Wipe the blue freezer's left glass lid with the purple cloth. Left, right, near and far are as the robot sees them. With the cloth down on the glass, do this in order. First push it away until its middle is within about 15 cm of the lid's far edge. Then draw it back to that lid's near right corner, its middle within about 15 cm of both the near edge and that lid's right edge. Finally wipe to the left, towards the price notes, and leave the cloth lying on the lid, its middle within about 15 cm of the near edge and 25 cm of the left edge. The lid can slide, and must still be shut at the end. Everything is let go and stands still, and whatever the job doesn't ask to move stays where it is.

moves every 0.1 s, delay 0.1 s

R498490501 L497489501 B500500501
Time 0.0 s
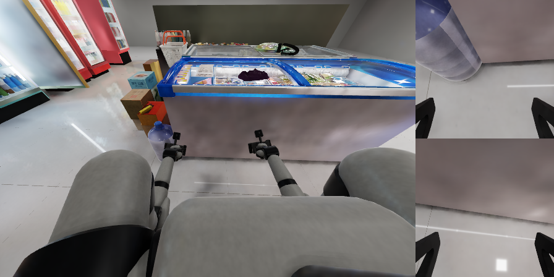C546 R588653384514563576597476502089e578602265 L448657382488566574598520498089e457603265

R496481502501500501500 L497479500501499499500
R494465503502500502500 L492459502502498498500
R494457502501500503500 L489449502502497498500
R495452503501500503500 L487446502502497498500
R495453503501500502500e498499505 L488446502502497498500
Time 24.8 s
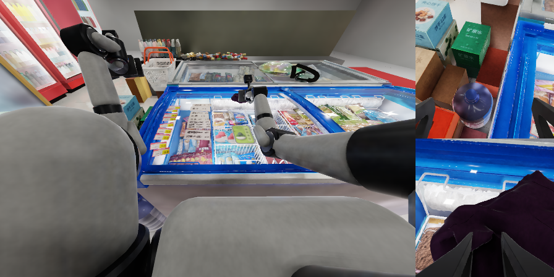C546 R557589434486548586599502516025e555565306 L416542390476553581596499529089e444564297

R520502465482499495500 L499470499
R523502463483498495500 L499472499
R523501464485498496500e523491488 L499475499
R521501470488498496500 L499479499
R521502471491497496500 L500482499
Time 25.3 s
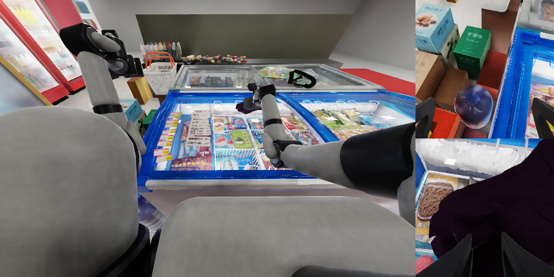C546 R566600418486570570598501519025e563573302 L416542390476553581596500529089e444563297

R518502467491496497500 L500481499
R520502465490496497500 L499481499
R521503466491495496500 L499482499
R519502464492494497500 L500480499
R520503465493494497500 L500481499
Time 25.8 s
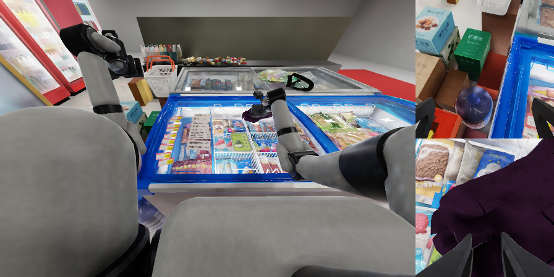C546 R575607404484579559596500527025e576578295 L416542390476554581596500529089e444564297

R519503465494493496500 L500480499
R518503464494493496500 L500479500
R516503464495493497500 L499481499
R516504465496492497500 L499482499
R515504464497491498500 L499480499
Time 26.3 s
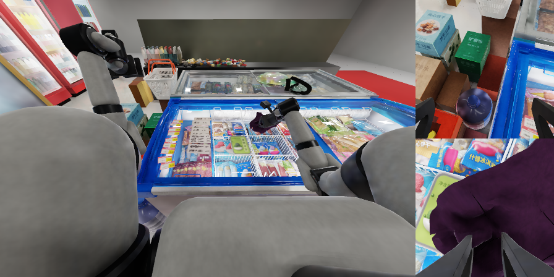C546 R584615388481584552593498537025e591583283 L416542390476553581596500529089e444564297

R517504464497492498500 L499481499
R517505463497491498500 L499481499
R515505463497490498500 L500480499
R514505463497490498500 L500481499
R514505463498491498500 L500481499
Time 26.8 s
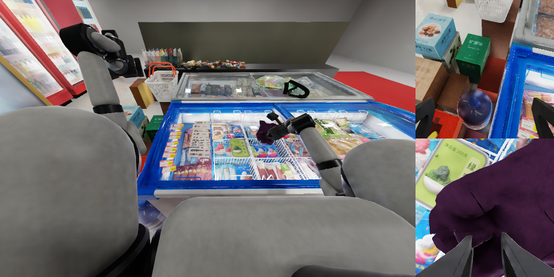C546 R594624371477586546586495552025e603587265 L416542390476554581596500529089e444564297

R513506463498491498500 L500482499
R512506463498491498500 L499482499
R511507463498491499500 L499481500
R512508463499491499500e506481463 L500481500
R511507463498492499500e503479465 L500479500
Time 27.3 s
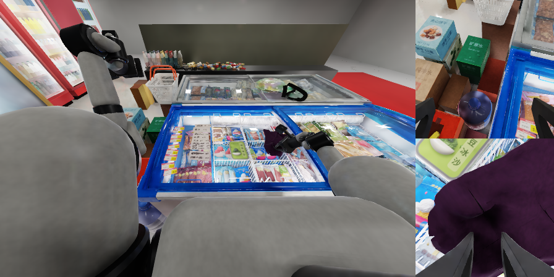C546 R603631357474586544578492562025e608588249 L416542390476554581596500529089e444564297

R512507462498493499500 L499479500
R511508463499492499500 L499480499
R510508463499493500500 L499479499
R512509462498494500500 L499480500
R512509463498494500500 L499481500
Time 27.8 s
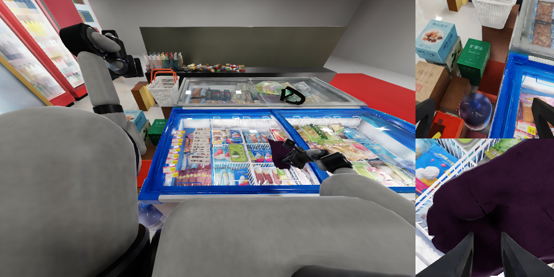C546 R612641341473586542570488570025e608588234 L416542390476554581596500529089e444564297

R511509467499494500500e494486476 L499482499
R505508475498497501500 L499485499
R505508477497498501500 L499490500
R503507480499497501500 L499495500
R504508481 L499495500
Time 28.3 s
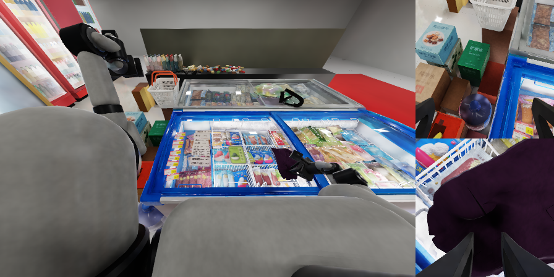C546 R618647330471587540565487575025e606588225 L416542390476554581596500529089e444564297

R501507485499498501500 L499495499
R500507487 L499495499
R500506487499498501500e491501494 L499495500
R499506488e490505494 L499497500
R500507489 L499497500
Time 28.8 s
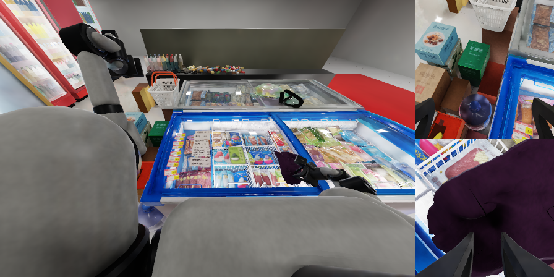C546 R621650325470587540563486577025e605589221 L416542390476554581596500529089e444564297

R500507490 L499497499
R500506490499499500500 L499497499
R499506492 L499497500
R497506494e493504499
R496506496e494504500
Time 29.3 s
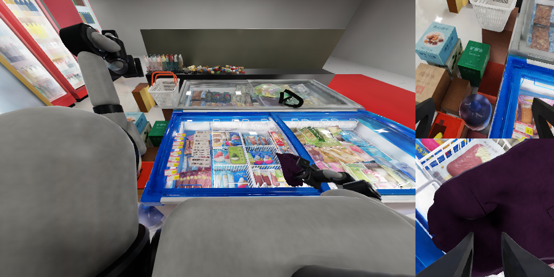C546 R622650323470587540562485577025e603590219 L416542390476554581596500529089e444564297

R496506496 L499498499
R496506497 L499498499
R496506497
R496506497
R496506497
R489503496498498501500
R482500495497498502500
R467500495497498502500
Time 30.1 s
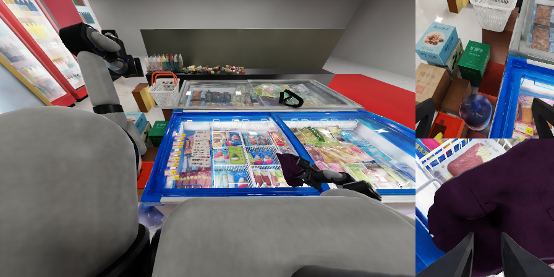C546 R621650322470587539562487577025e601591218 L416542390475554581596500529089e444564297

R459501496
R459501499e483510491
R461501500e482511492
R459500500
R455501499
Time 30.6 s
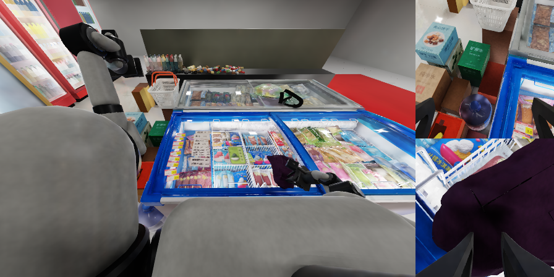C546 R604650320469588536562490578025e597593215 L416542390475554581596500529089e444564297

R457501499
R458500499
R457500499
R458500500502499502500e490505496
R458500500e491505497
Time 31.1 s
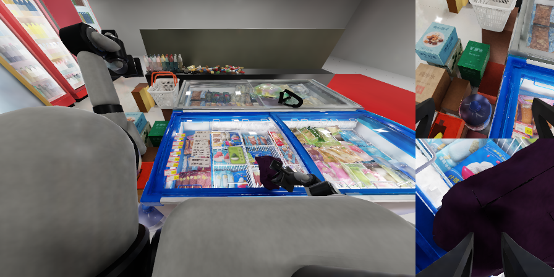C546 R586651319469588537561489578025e594594212 L416542390475554581596500529089e444563297

R458500499
R459500499
R458499498
R458499496
R459499496
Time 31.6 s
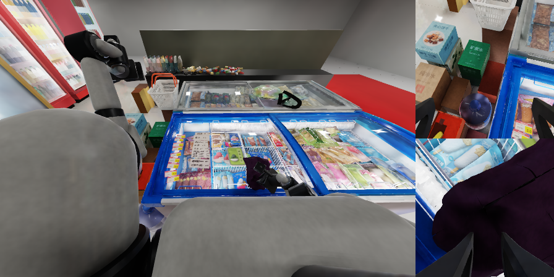C546 R569655319468586539562487578025e593596215 L416546390475554580595500530089e444567296

R460499498500499501500
R463500496e542474543 L501504501
R468500499501498498500e511493527 L500504500
R465499502 L500503500
R463499501501499501500
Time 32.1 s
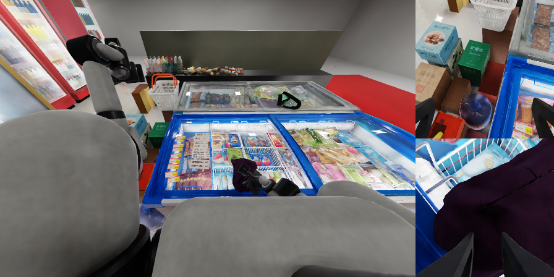C546 R550657318466586539561489579025e606590228 L416547390475554580595500530089e444567295

R463499502502499502500
R464499503
R463499502e487510517
R463499502501500502500e486509519
R463499503
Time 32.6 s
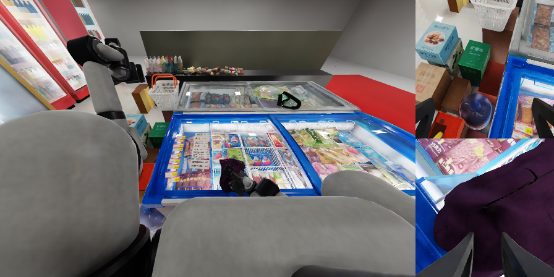C546 R530657318463584540560489579025e597596235 L416547390475554580595500530089e444567295

R464499502502499501500
R462499501502498501500
R463499502502498501500
R463499502
R463499501502498501500
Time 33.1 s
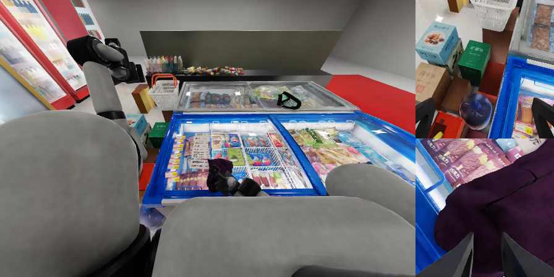C546 R513657318460582540559489580025e589601240 L416547390475554580595500530089e444567295

R463499501503497502500e481506515
R464499502503497502500e482505514
R463499502503497502500
R462499502503497502500
R463499501503496502500
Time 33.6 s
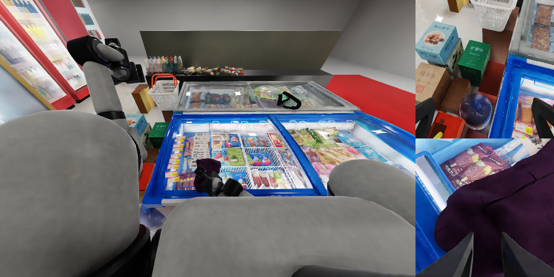C546 R495656318455579541556489582025e578605245 L416547390475554580595500530089e444567295

R464499502503496502500
R464499502503496502500
R472499502503497501500
R477499502503497500500
R477499502503497500500
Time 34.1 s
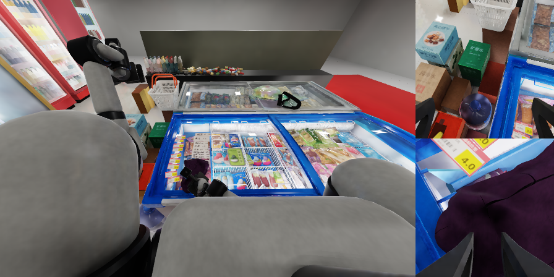C546 R478656318449576540551490585025e568607249 L416547390475554580595500530089e444567295

R481499502503497501500
R488499502503498500500
R496493502
R499487502
R501473504
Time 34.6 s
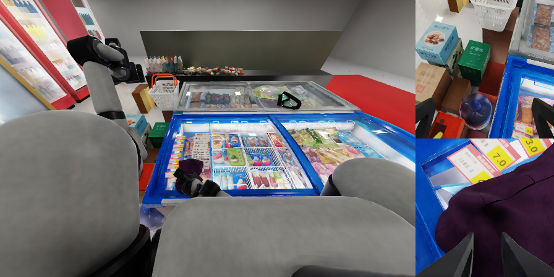C546 R472656316448576539549490587025e564607251 L416547390475554580595500530089e444567295

R499460505
R497457509504499503511
R499463511504499504511
R502462510503499504528
R504456510503499504523
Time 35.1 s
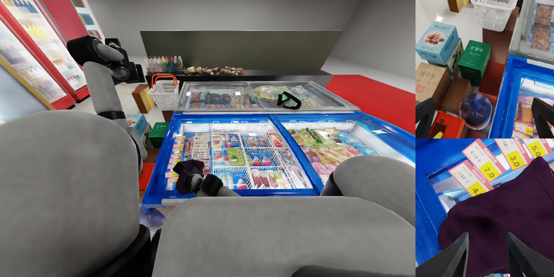C546 R474645318448575540550489586039e566606253 L416547390475554580595500530089e444567295

R503449513504499505535
R503449511504498505523
R502458509504498504523
R501466507504498503512
R499479503503498503507
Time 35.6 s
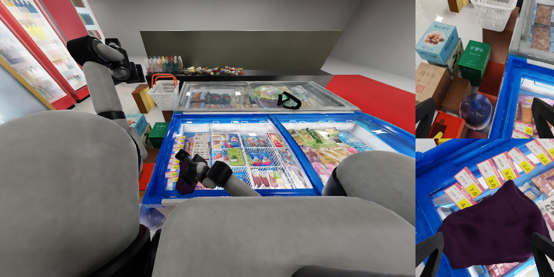C546 R477626322444572542550489586088e569605258 L416547390475554580595500530089e444567295

R497486501502498502500
R496491501
R496490502
R496489502502499502500
R496489502502499502500
R496491501
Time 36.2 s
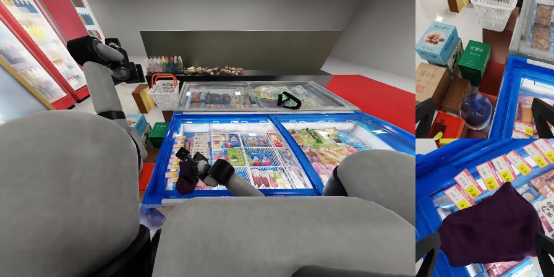C546 R478625322443571541549489586088e570604259 L416547390475554580595500530089e444567295

R497494500
R498496500
R498496501
R499497500
hold
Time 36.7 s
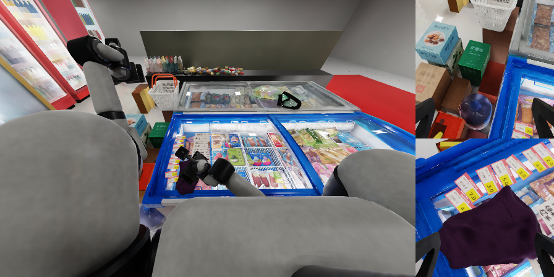C546 R477623323442570542549489586088e570604259 L416547390475554580595500530089e444567295

hold
hold
hold
hold
hold
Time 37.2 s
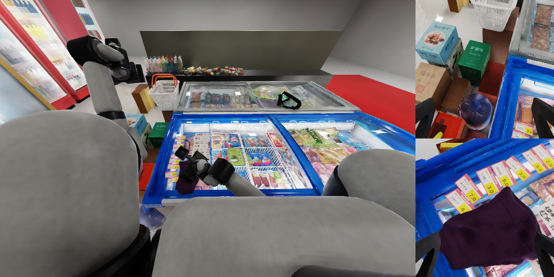C546 R477623323442570542549489587088e570604259 L416547390475554580595500530089e444567295

hold
hold
hold
hold
hold
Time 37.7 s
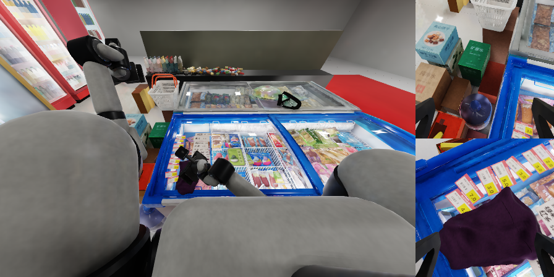C546 R477623323442570542549489587088e570604259 L416547390475554580595500530089e444567295

hold
hold
hold
hold
hold
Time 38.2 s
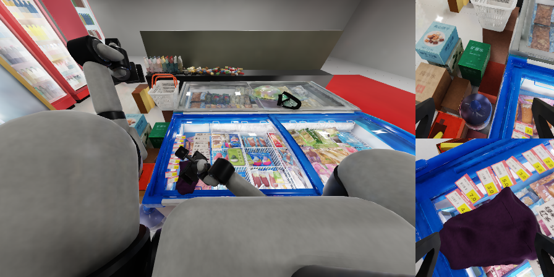C546 R477623322442570542549489587088e570604259 L416547390475554580595500530089e444567295

done
